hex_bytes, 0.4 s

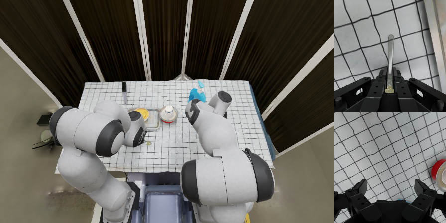R 205 951 484, -14 99 8, -88 -16 45, 85. L -170 1091 438, 0 100 0, 33 0 94, 8. Camera 1114, 0 85 52, 100 0 0

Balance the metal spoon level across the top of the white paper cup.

80080080080080080000077793B48680880F980FFF
